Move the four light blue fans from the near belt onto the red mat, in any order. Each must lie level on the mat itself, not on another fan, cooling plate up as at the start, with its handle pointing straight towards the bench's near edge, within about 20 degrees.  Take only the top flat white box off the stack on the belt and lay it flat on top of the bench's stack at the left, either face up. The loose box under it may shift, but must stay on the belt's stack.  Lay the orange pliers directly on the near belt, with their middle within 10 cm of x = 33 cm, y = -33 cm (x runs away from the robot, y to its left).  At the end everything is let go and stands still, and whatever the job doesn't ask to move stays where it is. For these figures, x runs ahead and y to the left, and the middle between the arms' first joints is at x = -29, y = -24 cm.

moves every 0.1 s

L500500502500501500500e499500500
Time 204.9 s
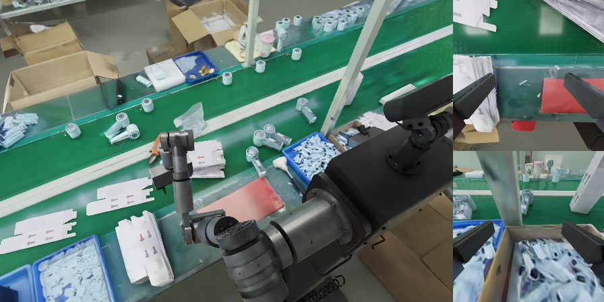C553 R647756471456539581588500548080e728728344 L450751389496600500588503547080e473728335

L498499507502505501500e497499500
L496499513503511503500e495498499
L495499518504516504500e493497498
L496500523505520505500e491497497
L496500526505524506500e489496496
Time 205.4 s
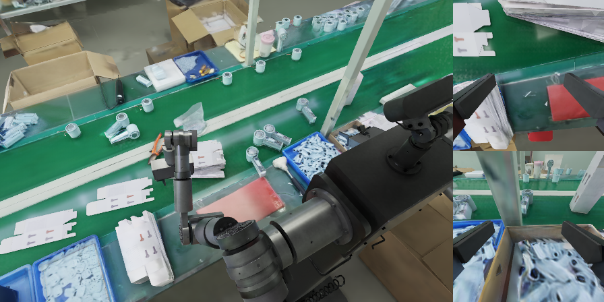C553 R647756471456539581588500548080e728728344 L450752398491599508597507521080e471727334

L497500529505528508500e488495496
L499500531505530509500e487495496
L502501532505531509500e487494496
L504502533504533510500e486494495
L506503532504534511500e486493495
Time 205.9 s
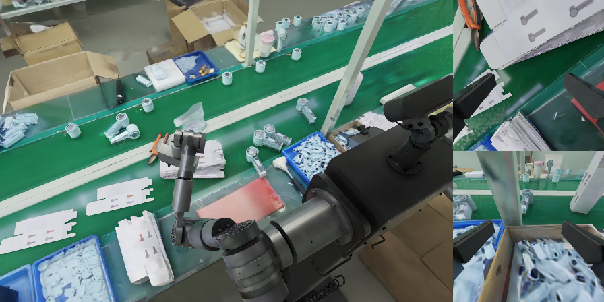C553 R647756471456539581588500548080e728728344 L452753415485596525591523465080e465725332

L508503530504534511500e486494495
L510504528504533511500e487494495
L512505525503531510500e487493495
L514506522502530510500e488493496
L513506519502528510500e489494496
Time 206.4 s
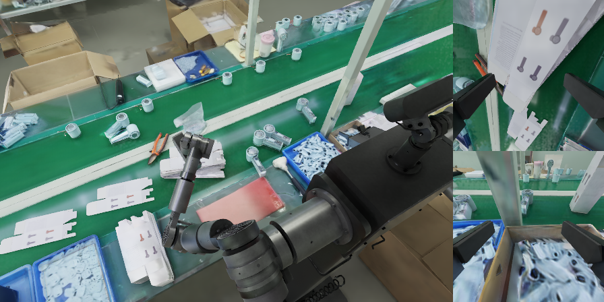C553 R647756471456539581588500548080e728728344 L459756429487591539549540423080e459723329

L512505516503524509500e490495496
L511505512502520507500e491495496
L510505509501517506500e493496497
L506503507502512505500e495497498
L503501504501507503500e496498498
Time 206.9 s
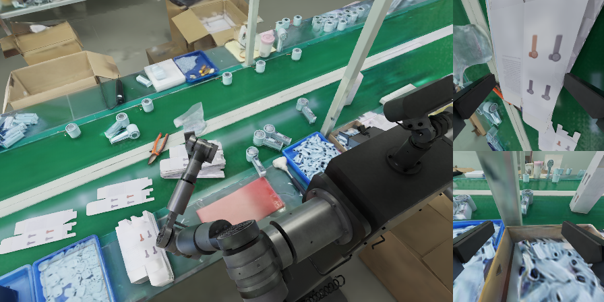C553 R647756471456539581588500548080e728728344 L465759435491589546519546413080e456721328

Le498498500
L499497501
L499497501
L498498501
L498498501
L498498501
hold
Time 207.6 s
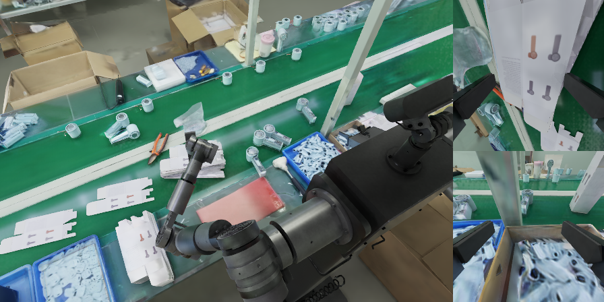C553 R647756471456539581588500548080e728728344 L465759435491589546517546413080e456721328

hold
hold
hold
L499501505500500500484
L498502511500500500484
L498502514500500500493
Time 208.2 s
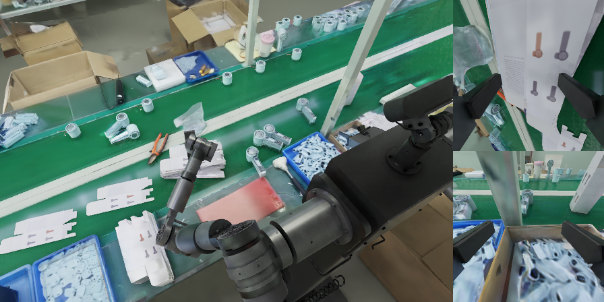C553 R647756471456539581588500548080e728728344 L464759437491589545517546413066e456720329

L499501509
L499501509500500500483
L498502512500501500483
L498501515500501500493
L499500509
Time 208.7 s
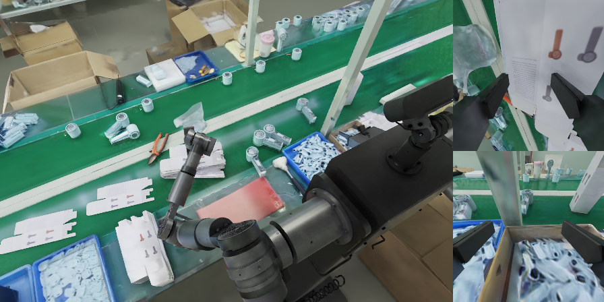C553 R647756471456539581588500548080e728728344 L463760443491589545516546413049e457718334

L499500509500500500483
L498502512500500500483
L497502514501500500493
L499501509
L499501508500500500483
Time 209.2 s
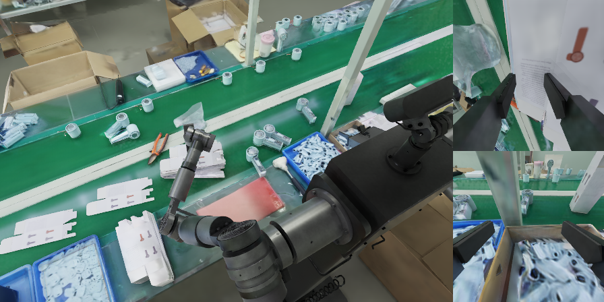C553 R647756471456539581588500548080e728728344 L462761448491588546516547413027e458717337

L498502512500500500483
L498502515500500500493
L499500509
L499500509500501500483
L498502512500501500483
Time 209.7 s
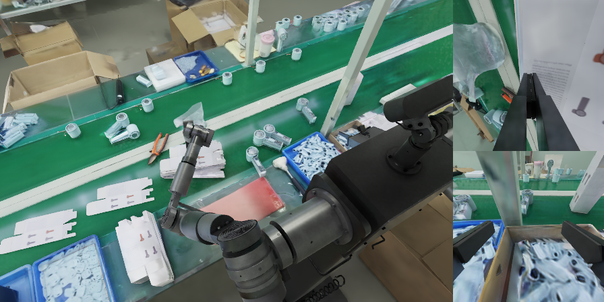C553 R647756471456539581588500548080e728728344 L461762454491588546515547413000e459715342

L498502514
L499500509
L499502509
L498504512
L499505513
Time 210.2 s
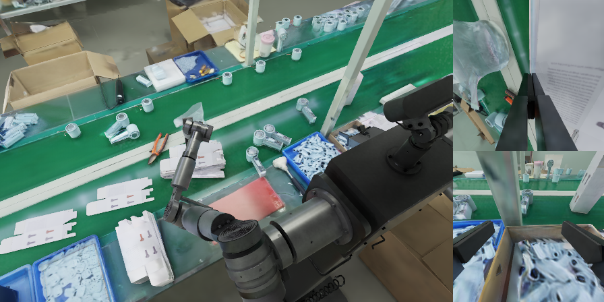C553 R647756471456539581588500548080e728728344 L460764459491588546515547413000e461712346

L500503509
L500504508
L499506509
L499506507
L500505505
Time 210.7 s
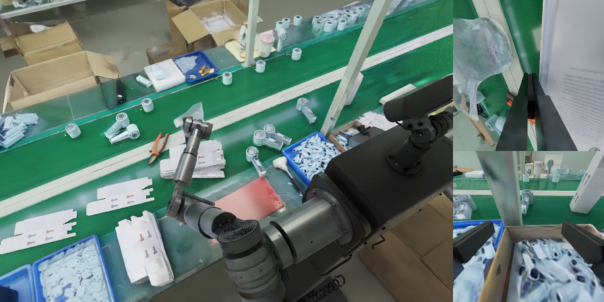C553 R647756471456539581588500548080e728728344 L459767463491588546515547413000e463711349

L501503497498500499500
L502501491495500499500
L502500489494500499500
L503499488494500499500
L503499487493500499500
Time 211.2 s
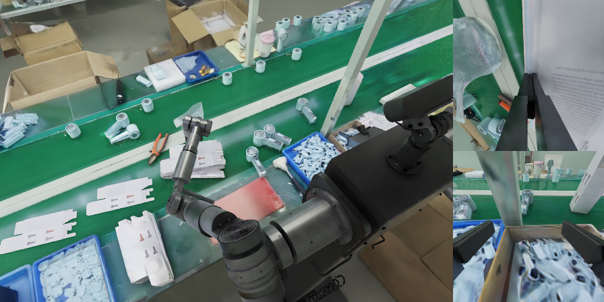C553 R647756471456539581588500548080e728728344 L460767458493592537516538409000e462709351

L502499488493500499500
L501498494497500499500
L501499494497500499500
L502500490495500499500
L502498492496500499500
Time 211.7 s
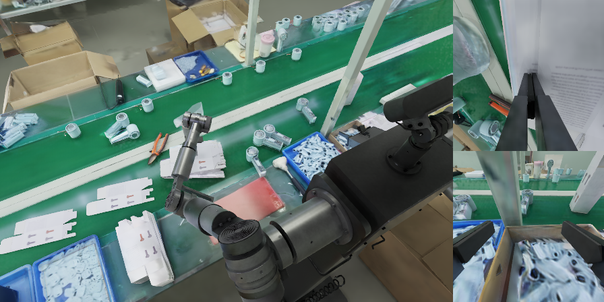C553 R647756471456539581588500548080e728728344 L461767453495596529517530406000e462707352

L502499493497500499500
L501500493496500500500
L501500493496500500500
L501499495
L501497498
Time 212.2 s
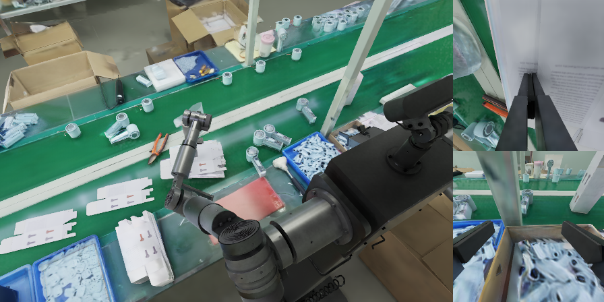C553 R647756471456539581588500548080e728728344 L461767450495597524517524404000e462706353

L501496499
L500491500
L500487500
L500485501
L500489501
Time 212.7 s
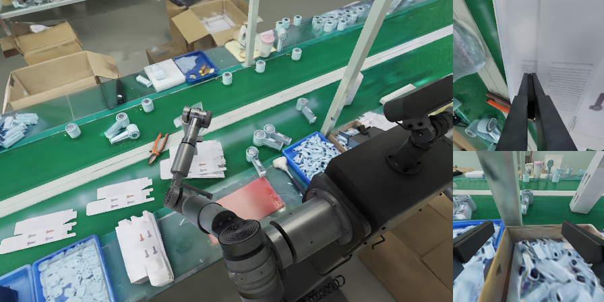C553 R647756471456539581588500548080e728728344 L462762450495597523516524404000e461704354

L499495501
hold
hold
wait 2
L501500494503500500514
L503500489507500501507
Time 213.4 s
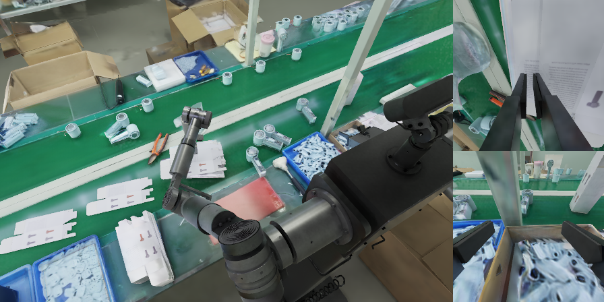C553 R647756471456539581588500548080e728728344 L462760449495596527516528405007e460706351

L502504485509500502500
L502505484509500502500
L503505483509500501500
L503504483509500501500
L502504483508500502500
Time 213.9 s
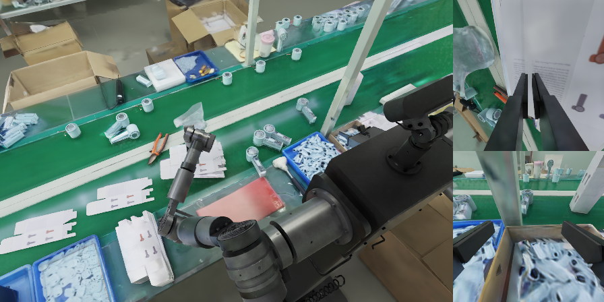C553 R647756471456539581588500548080e728728344 L463761442492590544515544412004e457718334

L503505483508500502500
L503504484509500501507
L503505483509500501507
L503505483509500502500
L503505483508500502500
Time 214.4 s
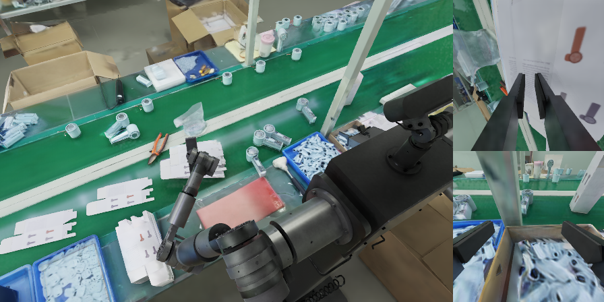C553 R647756471456539581588500548080e728728344 L465761435489580559513560421011e457726317

L504505483508500501505
L504505483509499501505
L504506482508499501500
L504506482508500501500
L503504483509500501500
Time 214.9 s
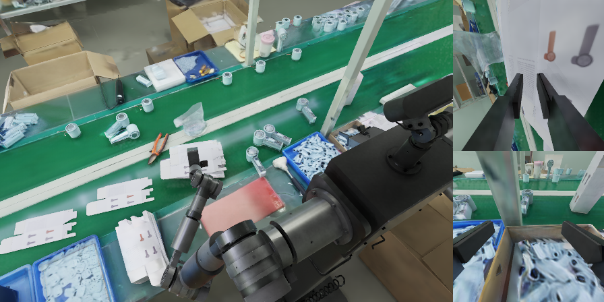C553 R647756471456539581588500548080e728728344 L466761429486568572512573433015e461733299

L504506482508500501500
L504506483508500501500
L504505483508500501500
L504505483508499502508
L504506483508499502508
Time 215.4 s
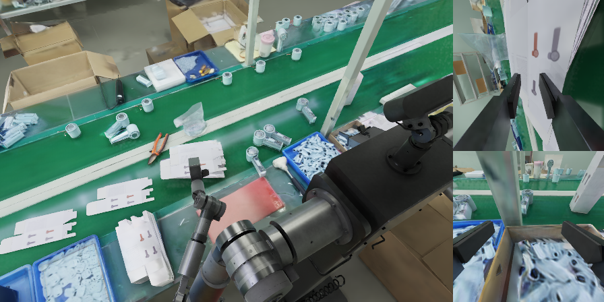C553 R647756471456539581588500548080e728728344 L467761421484554583509584447022e470738281

L505506483509500501500e516502465
L504506483508500500500e517501466
L503508483509500502512
L503508484511499502512
L503512486508499500500
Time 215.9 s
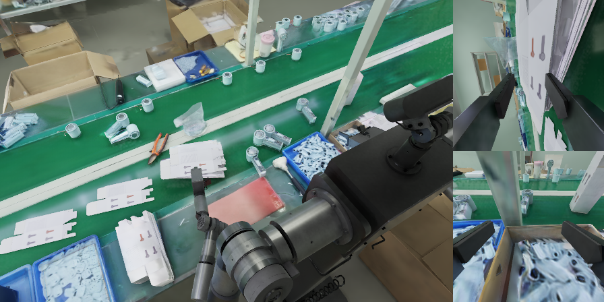C553 R647756471456539581588500548080e728728344 L469761415483536592506593464035e485741265

L501513492510499501512
L500513497514500502512
L499514502508499500500
L496508509
L497500515
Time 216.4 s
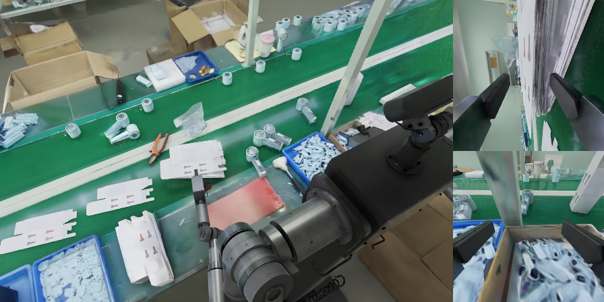C553 R647756471456539581588500548080e728728344 L468766416482523596504597477047e502745264

L497499515
L498500513
L499500507500500500460
L500499502500500500460
L500500500500500500472
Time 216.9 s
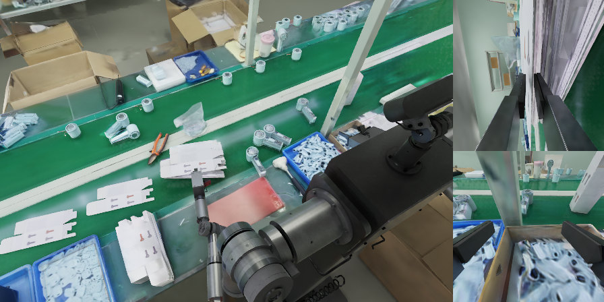C553 R647756471456539581588500548080e728728344 L468765420482523596504597478006e500746268

L500500500500500500491
hold
hold
hold
L500495500
L500488500
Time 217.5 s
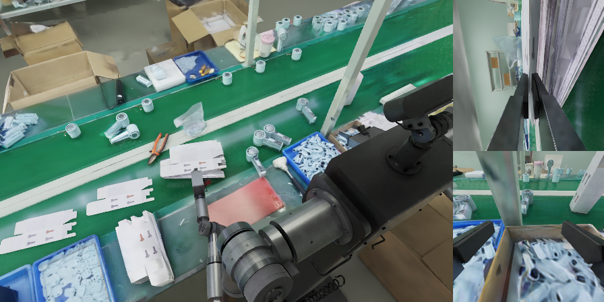C553 R647756471456539581588500548080e728728344 L468764420482523596504597478003e501746268

L500486500
L500486500500496500498
L500485500500492500498
L502490501501495500498
L500491500501491499498
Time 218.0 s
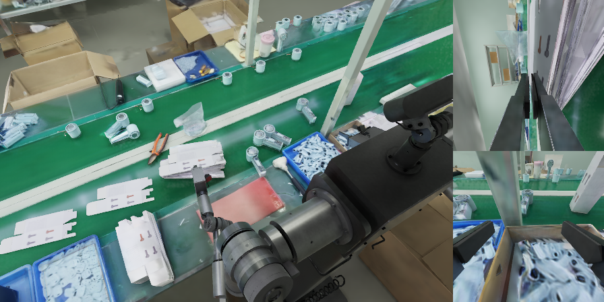C553 R647756471456539581588500548080e728728344 L467759420473523593506597477002e507747271

L497489497500484500498
L500490499501489499498
L499491498501488498498e542499517
L495489496500484499498e556495525
L500493498501489498498
